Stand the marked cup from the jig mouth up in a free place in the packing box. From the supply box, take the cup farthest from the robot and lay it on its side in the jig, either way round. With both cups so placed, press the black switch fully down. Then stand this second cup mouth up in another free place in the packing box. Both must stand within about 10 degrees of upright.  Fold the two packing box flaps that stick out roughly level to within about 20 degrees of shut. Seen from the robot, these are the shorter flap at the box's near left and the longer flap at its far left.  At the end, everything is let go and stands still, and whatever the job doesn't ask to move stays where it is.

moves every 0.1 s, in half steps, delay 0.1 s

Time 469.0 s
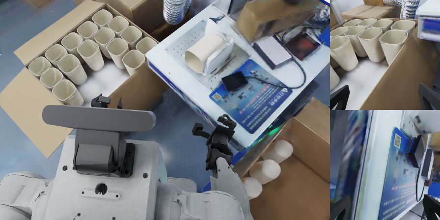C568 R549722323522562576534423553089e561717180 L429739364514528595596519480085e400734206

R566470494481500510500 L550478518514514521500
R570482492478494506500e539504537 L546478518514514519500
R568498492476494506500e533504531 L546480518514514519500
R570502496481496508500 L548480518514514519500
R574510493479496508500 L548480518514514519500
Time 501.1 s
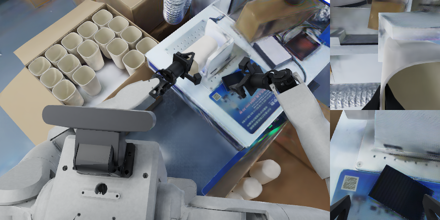C568 R564718370447572545563497578089e621674241 L520703393564519574489598484004e392724306

L425444515501504512497
L431454512499506512497
L431462510495508512497
L427462511495508514497
L423458515497506514497
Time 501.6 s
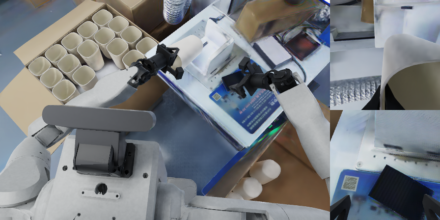C568 R564718370447572545563497578089e621674241 L504696395566533568476595478004e377715310

L425456515497506514497e445460511
L425458513495508514497
L429462510495508514497
L425468511495506516497
L421470515495506516497
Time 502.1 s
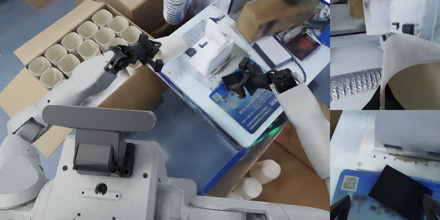C568 R564718370447572545563497578089e621674241 L486690397565547560461588473004e364706313

L421472515495508516497
L421482515493506517497
L421494517489502517497
L421502517487500517497
L423508519485496517497
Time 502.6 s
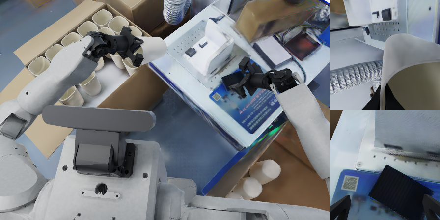C568 R564718370447572545563497578089e621674241 L468689399559562551447578467004e353696313

L425512519483490518497
L429520518481488518497
L433526516481490516497
L437534516481490516497
L437540516483490516497
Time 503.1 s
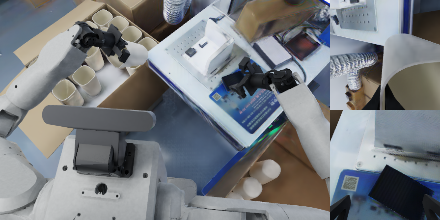C568 R564718370447572545563497578089e621674241 L451696402545579542439561450004e348690313

L441542513483490516497
L443540513483490516497e500498500
L447534515483492514497e502498502
L467520513491494507497
L473516510493496507497
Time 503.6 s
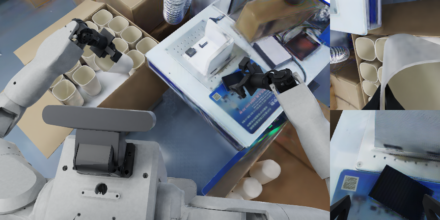C568 R564718370447572545563497578089e621674241 L437708404530590530436543436004e347689313

L476514506493496507497
L477512508495496507497
L481510508496496504497
L486506505496498504497
L488504505e491480507
